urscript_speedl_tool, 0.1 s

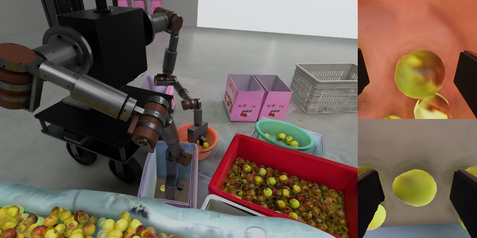R -33 901 668, 0 100 0, -8 0 -100, 57. L 116 894 1011, 3 98 -17, -65 -11 -75, 64. Base. Camera 952, 0 56 83, 100 0 0

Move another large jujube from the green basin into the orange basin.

speedl(in_tool([0.000, 0.004, -0.031, 0.00, 0.00, 0.00]), a=5) # right
rq_move(56) # right
speedl(in_tool([0.007, 0.007, -0.053, 0.00, 0.00, 0.00]), a=5) # left
rq_move(29) # left
set_base([0.000, 0.000, 0.00])
